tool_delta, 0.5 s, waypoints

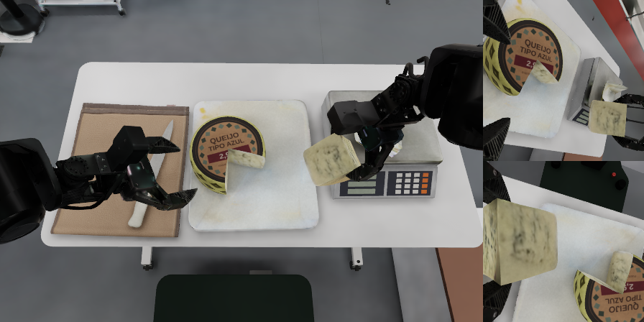R 226 664 271, -25 97 -7, -25 0 97, 85. L -97 650 240, 69 64 33, 43 0 -90, 95. Camera 866, 1 93 37, 100 -1 0

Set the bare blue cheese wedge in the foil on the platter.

R340577459490500537489 L500500500
